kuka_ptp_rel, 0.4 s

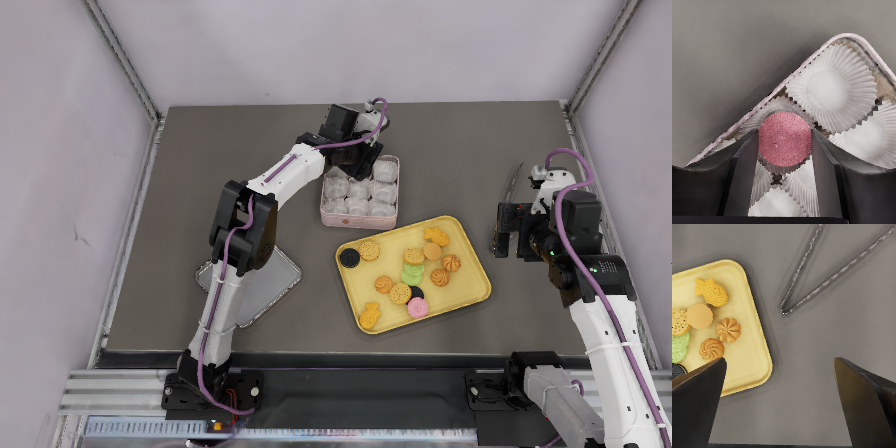R joints 2 47 51 -44 1 0, 245 -300 196, 75 1 -66, 1 -100 0, 87. L joints -28 138 116 -24 12 13, 523 -8 54, 49 -50 -71, -72 -70 0, 43. Camera -159 13 965, 49 4 -87, 1 -100 -4

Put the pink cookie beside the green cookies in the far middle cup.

R: PTP_REL {A1 -4.58, A2 -0.20, A3 0.14, A4 -0.32, A5 -0.84, A6 -0.67}
L: PTP_REL {A1 -0.02, A2 -0.48, A3 -0.28, A4 -0.08, A5 0.01, A6 -0.17}
L: GRIP(57.8)
